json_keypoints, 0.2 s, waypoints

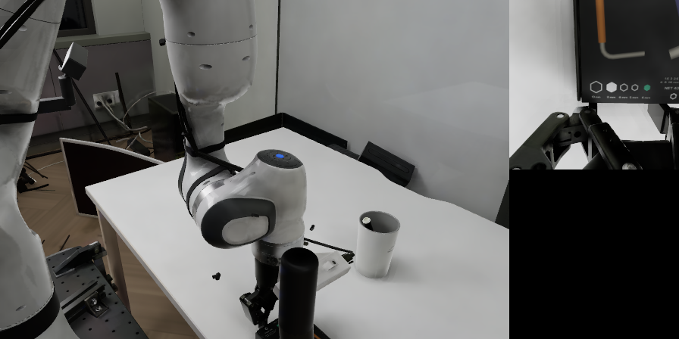R 374 -126 14, 0 0 -100, -100 6 0, 49. Camera -14 -527 630, 57 68 -47, 77 -64 0
{"arm": {"points": [373.5, -125.9, 134.5, 408.7, -127.9, 14.6, 339.4, -123.9, 14.3]}}

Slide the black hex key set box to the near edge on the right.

{"arm": {"points": [370.7, -133.0, 145.3, 405.6, -135.2, 25.3, 335.7, -133.0, 25.3]}}
